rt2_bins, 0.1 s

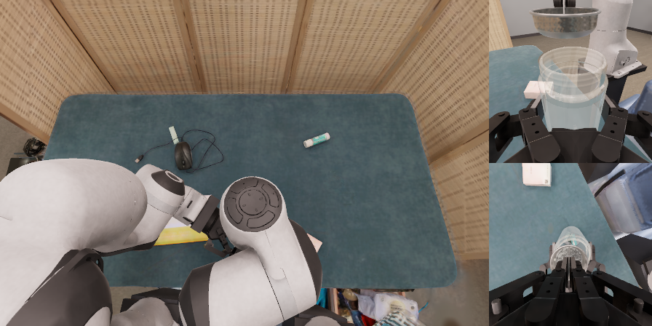R 245 -13 250, 0 0 -100, -91 42 0, 2. L 242 -5 132, -38 -86 -35, -91 41 0, 64. Camera 173 -8 883, 37 3 -93, 10 -100 0

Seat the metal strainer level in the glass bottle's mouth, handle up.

0 128 128 123 128 128 128 255 128 128 128 128 128 128 182
